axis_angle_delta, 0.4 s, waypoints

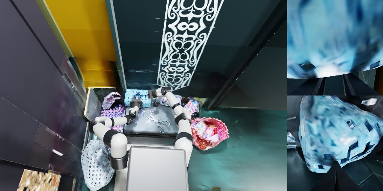R 576 28 113, 26 58 -77, -41 79 45, 0. L 551 129 124, 97 10 -22, -11 99 0, 27. Camera -149 21 1340, 51 3 -86, 6 -100 0

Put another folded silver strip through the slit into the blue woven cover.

left position: -0.5 0.1 0.1; rotation: 0.37 0.85 -0.37 2.1
